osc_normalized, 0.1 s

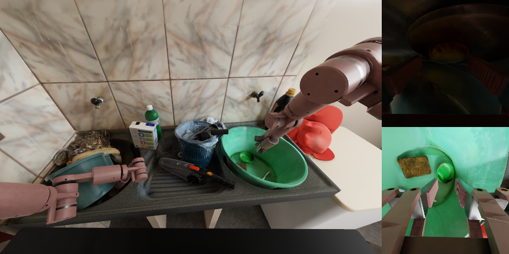R 568 -388 145, 41 -5 -91, 85 -35 40, 32. L 428 461 -78, -4 62 -78, -99 8 11, 80. Base. Camera 56 -1 716, 77 0 -63, 0 -100 0

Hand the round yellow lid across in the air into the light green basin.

[0.001, 0.006, 0.045, 0.001, -0.005, 0.002, 0.17, -0.001, 0.009, -0.009, 0.000, 0.000, 0.000, -1.00, 0.000, 0.000, 0.000]
